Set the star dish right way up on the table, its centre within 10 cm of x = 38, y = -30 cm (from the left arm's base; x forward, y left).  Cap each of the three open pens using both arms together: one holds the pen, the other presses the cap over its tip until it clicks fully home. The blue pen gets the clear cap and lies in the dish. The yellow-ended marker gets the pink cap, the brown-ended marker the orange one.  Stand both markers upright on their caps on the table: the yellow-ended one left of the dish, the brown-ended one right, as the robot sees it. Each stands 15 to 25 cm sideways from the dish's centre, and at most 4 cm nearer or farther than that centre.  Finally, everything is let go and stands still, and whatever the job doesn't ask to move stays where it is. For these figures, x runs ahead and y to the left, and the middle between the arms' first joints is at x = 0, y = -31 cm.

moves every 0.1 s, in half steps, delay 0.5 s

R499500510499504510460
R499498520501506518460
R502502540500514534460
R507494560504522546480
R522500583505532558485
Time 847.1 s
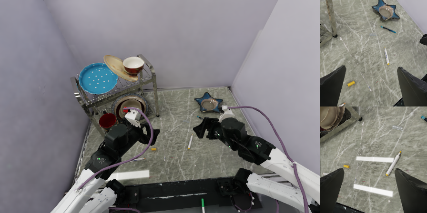C551 R544652343463543583589541519088 L482637336555525580582469452088

R533508600507540564494
R546520610505546566500
R550524613505548566500
R552520613507548566500
R554518615509548567500
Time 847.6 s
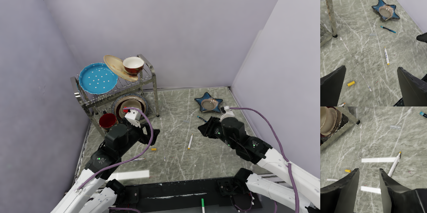C551 R547657349467541585585553507031 L482637336555525580582469452088

R558522613507550566500
R562526611507552564500
R563530607505552562500
R565536605505554562500
R565538607503554558500
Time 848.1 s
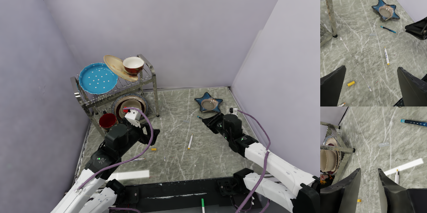C551 R560673368485542590561575475030 L482637336555525580582469452088

R566530614505554556500
R558512615510546545500
R555506609512540535500
R540496586513526519500
R529492570512516509500
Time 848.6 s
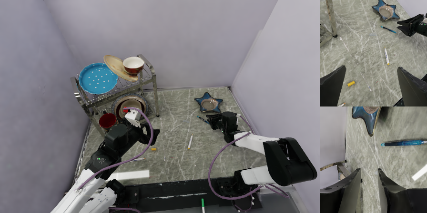C551 R573692383501552585523583449030 L482637336555525580582469452088

R520480549512510503500
R516472539514508501500
R514470531514506501500
R515470527512506499500
R515472527512506499500
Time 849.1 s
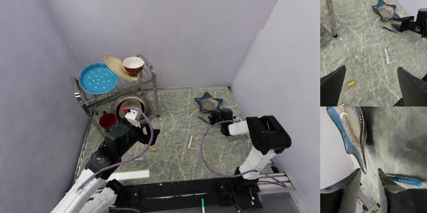C551 R580702397509557582496582443030 L482637336555525580582469452088

R515474525512506499500
R515476523510506499500
R511484517508506498500
R506492508
R502498502
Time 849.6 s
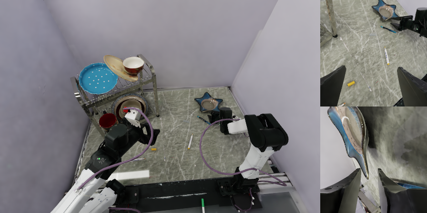C551 R580701399509556582495583444030 L482637336555525580582469452088

hold
hold
R498502498
R496502498
R496502498
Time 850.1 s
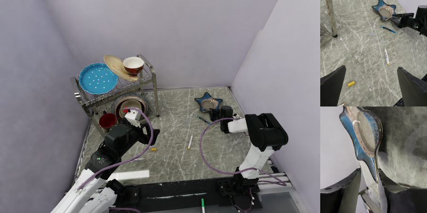C551 R582698402512552585494586449030 L482637336555525580582469452088

R496502498
R498502498
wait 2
R497508512
R497514524502500502500
R498528538
R500536544502498502500
R500528542502498500500
R500518538
R503504528
R503502522504498500500
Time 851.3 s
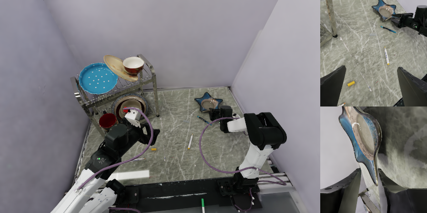C551 R582701404512552584494585448030 L482637336555525580582469452088

R503500514
R503496510
R504494508
R504496506
R504496506
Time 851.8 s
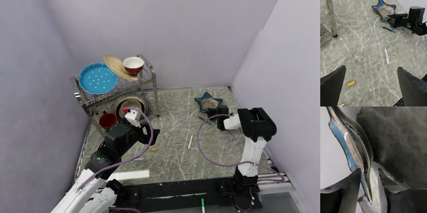C551 R582707410512553584493585447030 L482637336555525580582469452088

R504496504
R502498504
hold
hold
hold
hold
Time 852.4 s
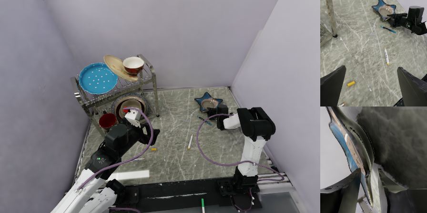C551 R582707411512553584493585448030 L482637336555525580582469452088

hold
hold
R500500500500500500470
R500500500500502500470
R500500500500502500481
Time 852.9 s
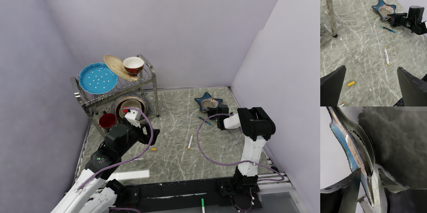C551 R582707411511552584493585448030 L482637336555525580582469452088

R502490504504502500495
R502490504504502500495
R500490504504502500495
R498486498498500500495
R496484492494498500495
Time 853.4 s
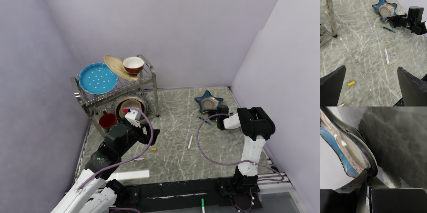C551 R582708411511554584494584447006 L482637336555525580582469452088

R477460485496484500495
R457436476498470500495
R426424456502448502495
R403414443510432503495
R387422430512422505495
R380436420512416505495
R378450414510416505495
R375458406508414504495
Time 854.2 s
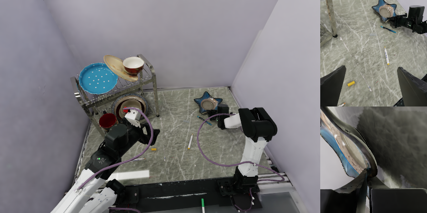C551 R579706408505558581499582442006 L482637336555525580582469452088

R377460404508412504495
R379460404510412505495
R383464402510414506495
R385468402510414508495
R385470402510414508495
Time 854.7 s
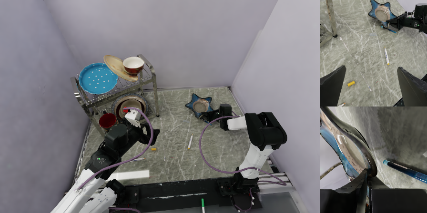C551 R563700396471557577521582447006 L482637336555525580582469452088

R387470404509412510495
R386474410509412510495
R388482412507414512495
R396500417503422512495
R406512419499428512495
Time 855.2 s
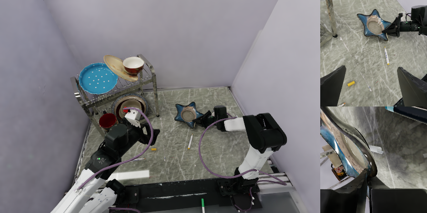C551 R545700380440558556542582461006 L482637336555525580582469452088

R427518438497446512495
R444516457497460512495
R465512470497474512495
R477508477495480514495
R483498479495484514495
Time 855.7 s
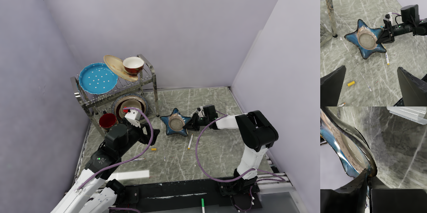C551 R526701369422556528554583487006 L482637336555525580582469452088

R483494481495486514495
R487494479495488512495
R489492479494488510495
R489492479494490510495
R489492479494490508495
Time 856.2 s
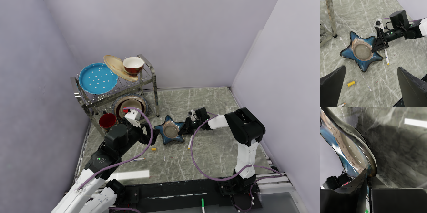C551 R521708365419556517556583493006 L482637336555525580582469452088

R489492477494490508495
R489492479494490508495
R491494480494490508495
R495492484494492508495
R495492486496494506495
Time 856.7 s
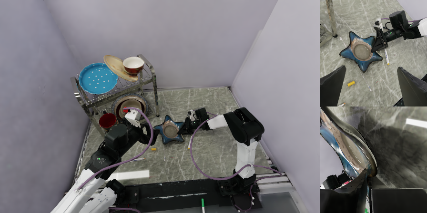C551 R520708365418555517555583494006 L482637336555525580582469452088

R497492490496496504495
R498492494
R498494496
R498494500
R498496502
R498496504
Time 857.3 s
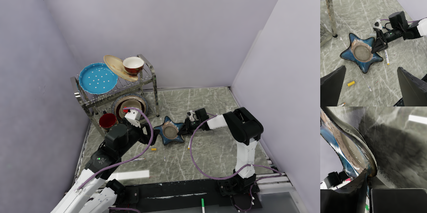C551 R520708363416553513553585493006 L482637336555525580582469452088

R498496504
R500496504
R500496502
hold
hold
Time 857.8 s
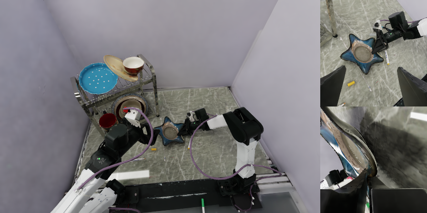C551 R519707363416553512552585492006 L482637336555525580582469452088

R500498502502500500529 L510504508502506506460
R500498502502500500529 L521510515505512512460
R502500502502500500524 L543524530507522522460
R506508502 L560530541510534531486
R521508489496500492500 L581542556510546539491
R535502476494498492500 L597542565510556543500
R564480463494496492500 L609534572510562541500
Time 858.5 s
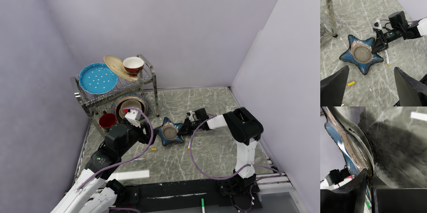C551 R519706363415551511550586493032 L483638337555526579583471452050

R593460453494496494500 L613532572506566538500
R616460422492496494500 L611522570506570534500
R624470390492494494500 L609526566502572534500
R615484368486494493500 L607536563498574530500
R605490365484496495500 L605544559495574528500
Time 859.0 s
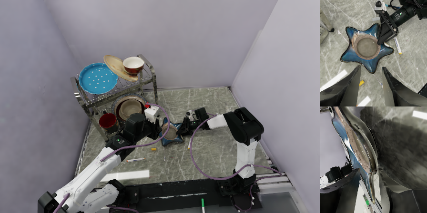C551 R520704362414551509550586496034 L495656348560549563577489437037

R581496406486500495500 L603558557493572522500
R559500437488504497500 L599568553493570518500
R532510458488502497500 L592588543491566514500
R516518461484500499500 L586602536487564511500
R508520464484500499500 L575606528486554507500
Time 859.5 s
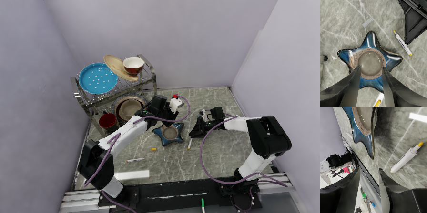C551 R541693350415551513551586499034 L515665367567564539549502413037

R506520468484500499500 L567606523484546503500
R508520468484500497500 L551580515488534499500
R508518470486500497500 L545550512494526494500
R507516474486500497500 L530524500496518494500
R505512482490500499500 L522508493498514492500
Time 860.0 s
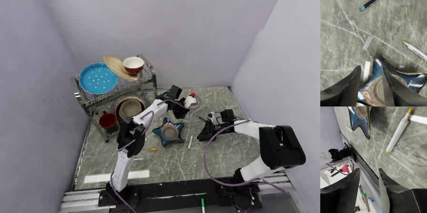C551 R547690346415551515551586499034 L533684384568572514518503402037

R502506492 L517496485496510494500
R502506498 L513494481494510494500
L513494481494508494500
L513494483494508494500
L513494483494508494500
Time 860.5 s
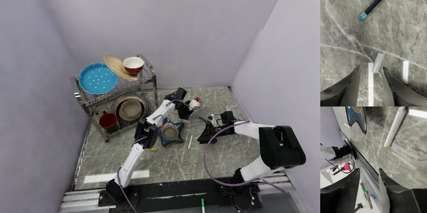C551 R548692343415552512552585495034 L540699391568573506507502400037

L513494483494508494500
L511494483496508494500
L509496486496506496500
L504498492
L500500496
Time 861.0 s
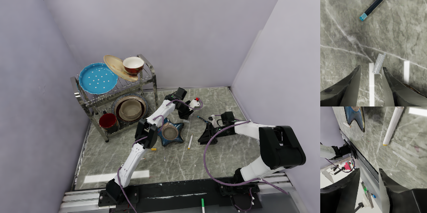C551 R548692342416552512552585494034 L540698390569572506506502400037

hold
hold
L496500502
hold
hold
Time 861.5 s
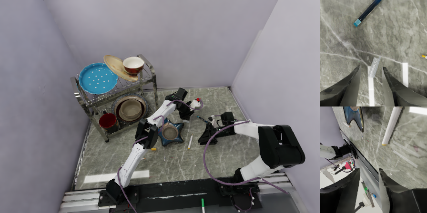C551 R548693342415552511552585493034 L542698388571570502502500400037

L503504510506500498500
L507506518512502495500
L503528514508500496500
L496550506504500498500
L494544502502500500500
L498524504
L504496508508500494500
L500500504506500496500
hold
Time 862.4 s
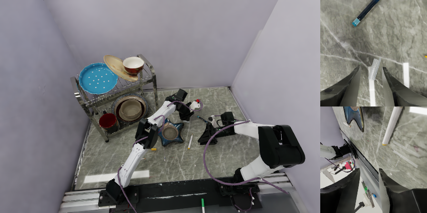C551 R548693342415552511552585493034 L541704388570571500501499400037

L496498500
L494498500
L494500500
L494500500
L494500500
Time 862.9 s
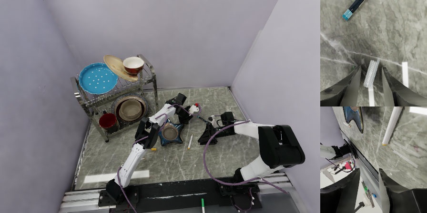C551 R548693342415552511552585493034 L542709387571570500500499400037

L494498500
L494500500
L494500500
L494500500
L494500500
L494500500
